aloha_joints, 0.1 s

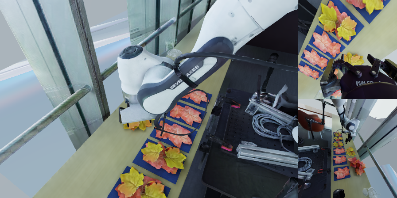R joints 39 43 -17 -99 10 139 67, 613 250 109, 2 -8 -100, 75 66 -4, 90. Camera 345 637 682, 37 -64 -68, -87 -50 0
[0.679, 0.745, -0.302, -1.721, 0.176, 2.434, 1.165, 1.00]

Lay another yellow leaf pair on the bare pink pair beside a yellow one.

[0.612, 0.707, -0.284, -1.757, 0.113, 2.509, 0.924, 1.00]
